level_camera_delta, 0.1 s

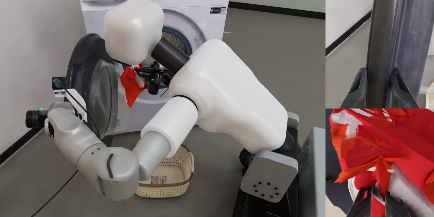R -107 492 809, -97 -22 7, -22 97 4, 10. L -264 415 511, -26 32 91, 96 9 25, 18. Camera 1028, 0 65 76, 100 0 0

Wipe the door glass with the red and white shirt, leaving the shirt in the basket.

R495488488499498501490 L500500500500500500495
